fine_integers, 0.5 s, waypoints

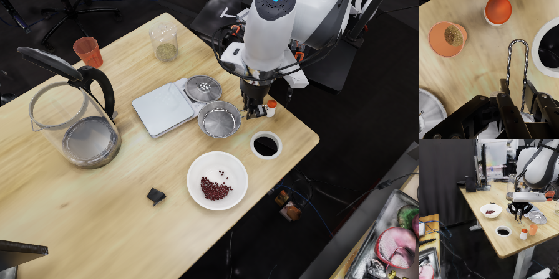R 456 79 73, 0 0 -100, 70 71 0, 23. Camera 866 188 715, -39 -22 -89, -50 87 0
45550,7940,7344,-11858,-29077,-45,2320

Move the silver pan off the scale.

46099,9385,3665,-13089,-28554,31,0
